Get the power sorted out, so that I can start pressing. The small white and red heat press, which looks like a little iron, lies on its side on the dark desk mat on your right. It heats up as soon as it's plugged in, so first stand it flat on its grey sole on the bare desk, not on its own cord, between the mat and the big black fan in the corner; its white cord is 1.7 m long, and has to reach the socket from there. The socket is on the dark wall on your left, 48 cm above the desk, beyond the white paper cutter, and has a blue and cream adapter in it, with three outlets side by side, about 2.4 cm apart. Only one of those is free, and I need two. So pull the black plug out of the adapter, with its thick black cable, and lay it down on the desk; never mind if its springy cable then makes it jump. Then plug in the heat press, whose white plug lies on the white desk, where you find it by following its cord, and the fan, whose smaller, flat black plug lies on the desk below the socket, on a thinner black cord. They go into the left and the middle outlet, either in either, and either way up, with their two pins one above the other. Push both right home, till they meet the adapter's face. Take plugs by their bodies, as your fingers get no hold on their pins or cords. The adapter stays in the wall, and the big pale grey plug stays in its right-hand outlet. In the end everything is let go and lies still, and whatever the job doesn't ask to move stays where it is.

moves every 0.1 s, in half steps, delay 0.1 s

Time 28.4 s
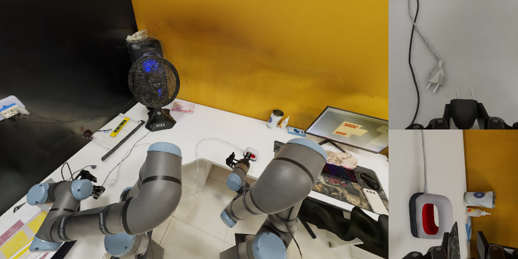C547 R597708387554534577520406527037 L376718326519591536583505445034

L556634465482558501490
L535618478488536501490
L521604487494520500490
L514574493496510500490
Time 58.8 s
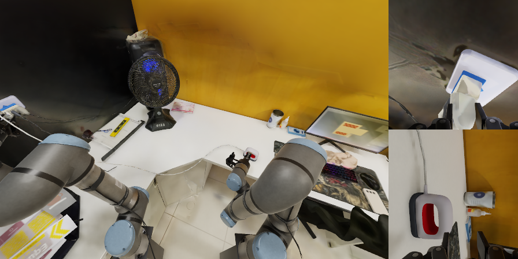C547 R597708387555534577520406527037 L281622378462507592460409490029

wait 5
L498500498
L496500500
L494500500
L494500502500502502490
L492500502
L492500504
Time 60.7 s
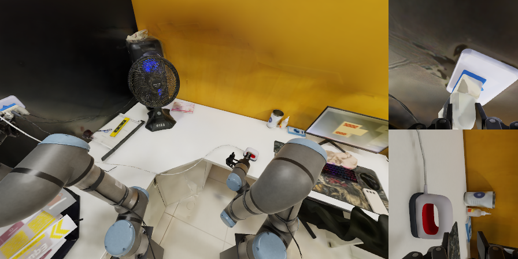C547 R597708387555534577520406527037 L281622377463507593460409491029

L502498502
L498498506
L496498506
L496498506
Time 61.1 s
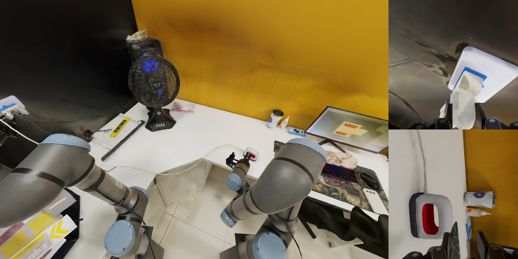C547 R597708387555534577520406527037 L282622377463507593460409491029

L496498504
L498500504
L498500504
hold
L496500504
L496500506
L494500508
L492500508
L492500508
L492500510
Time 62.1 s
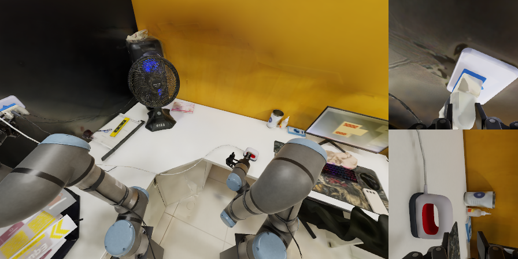C547 R597708387555534577520406527037 L281622377463507593460409491029

L496498508504498502490
L496498508506498502490
L496498506506496504490
L496498506506496502490
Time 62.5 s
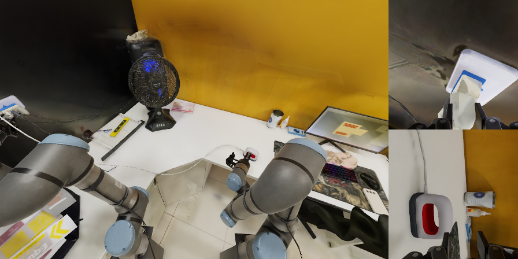C547 R597708387555534577520406527037 L281622378462506592460409489029

L494500504502498502490
L500500500
hold
L508500492
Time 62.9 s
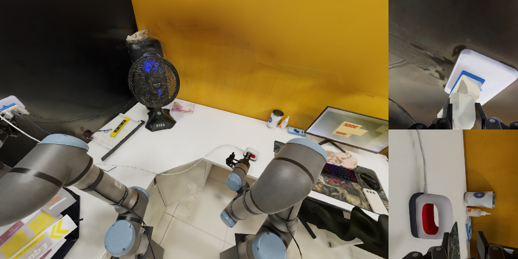C547 R597708387554534577520406528037 L281622378461504592461409488029

L513500485
L515500483
L511498487
L502498502
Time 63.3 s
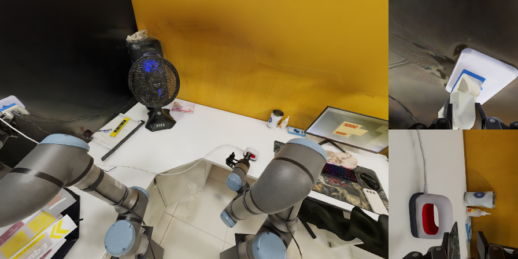C547 R597708387554534577520406528037 L282622376461504592461409488027

L508498502500500500472
L506498504500500500473
L506500504500500500474
L506500504
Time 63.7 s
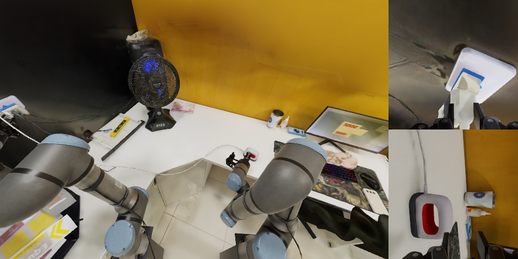C547 R597708387554534577520406528037 L282622376461504592461409488025

L506500504
L504500504
L504500504
L504498504
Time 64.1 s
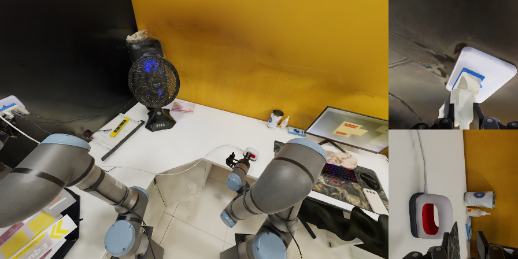C547 R597708387554534577520406528037 L282622376461504592461409488025

L502498504
L502498504
L502498504500502500529
L502498504500502500529
L502498504500502500529
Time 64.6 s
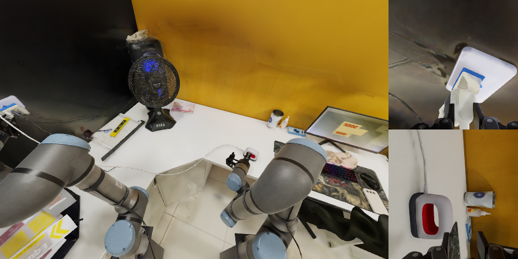C547 R597708387554534577520406528037 L282622376461504592461409488025

L502498504500502500529
L500500504500502500527
L500500502500500500511
hold
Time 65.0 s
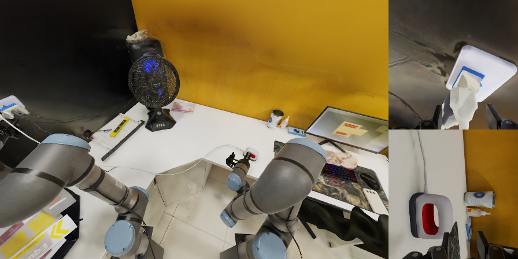C547 R597708387554534577520406528037 L283621377461504592461409488054

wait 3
L507502482
L518500465
L539500436
L560494415
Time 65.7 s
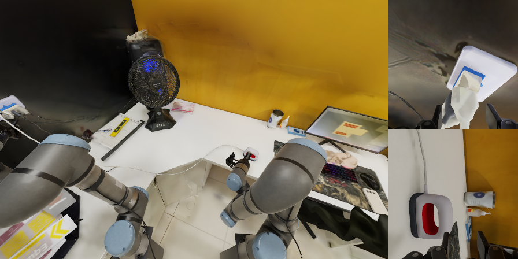C547 R597708387554534577520406528037 L283622375461505592461409488054

L587494396
L609494385
L605494395
L596496410
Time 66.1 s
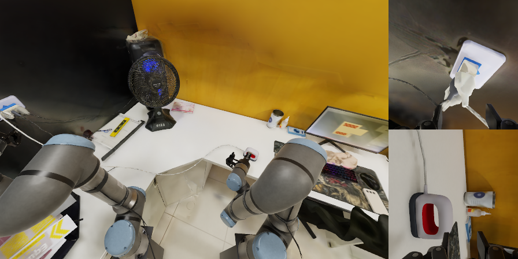C547 R597708387554534577520406528037 L292621364461505592461409488054

L569498439
L544498462
L525498479
L514498489
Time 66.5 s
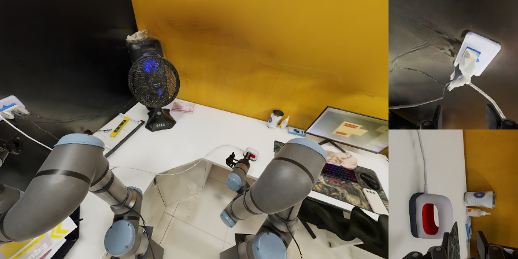C547 R597708387554534577520406528037 L301621355461504592461409488054

L508498494
L504498498
hold
hold
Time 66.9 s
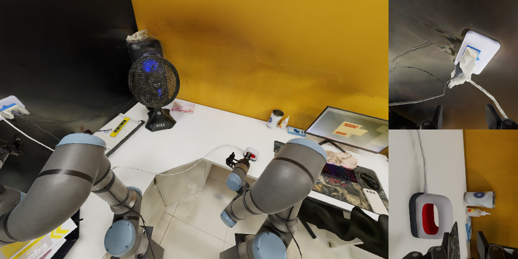C547 R597708387554534577520406528037 L303621354461504592461409488054

hold
hold
hold
hold
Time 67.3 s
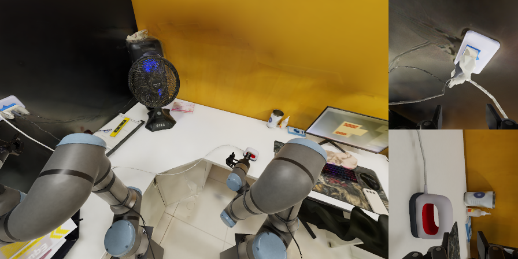C547 R597708387555534577520406528037 L303621354461504592461409488054

hold
hold
hold
hold
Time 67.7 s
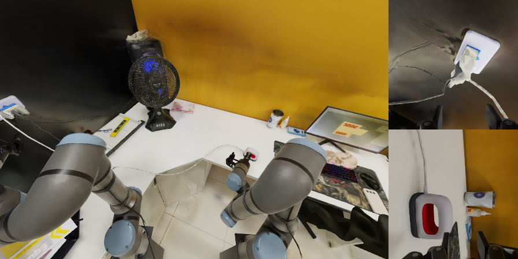C547 R597708387555534577520406528037 L303621354461504592461409488054

hold
hold
hold
hold
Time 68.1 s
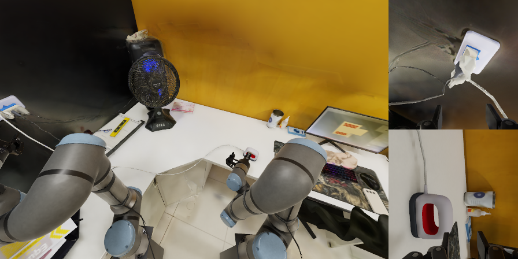C547 R597708387555534577520406528037 L303621354461504592461409488054

done
